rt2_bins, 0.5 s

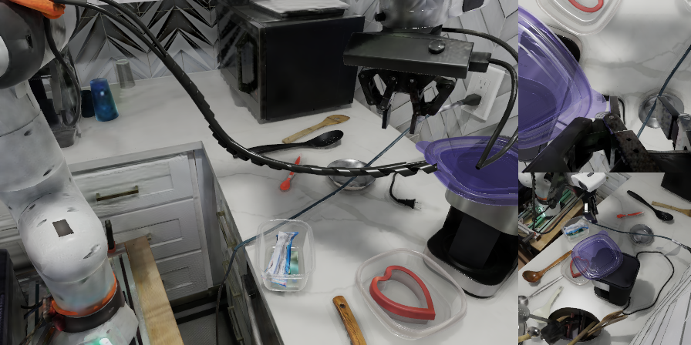R 550 -185 315, 18 5 -98, -52 85 -5, 39. Camera 118 -554 592, 35 74 -58, 90 -44 -2

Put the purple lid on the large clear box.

0 131 95 134 122 144 192 139
